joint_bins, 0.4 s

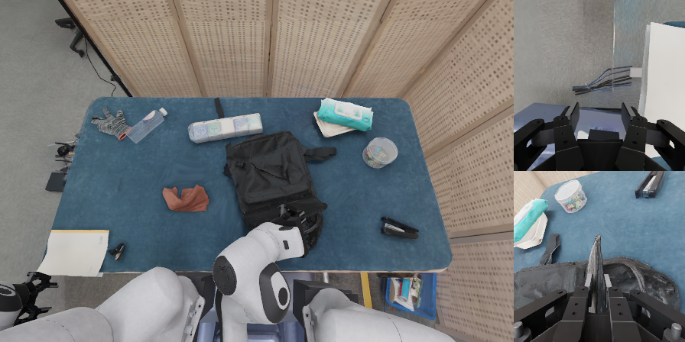R joints -6 -83 98 -169 52 123 56, 267 -120 151, 50 -55 -67, -86 -31 -39, 12. L joints 44 -2 49 -162 16 160 -62, -14 615 65, -7 0 -100, 99 8 -7, 50. Camera 134 2 851, 36 2 -93, 8 -100 0

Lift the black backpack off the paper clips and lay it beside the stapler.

98 133 114 145 115 127 107 0 128 128 128 128 128 128 128 151
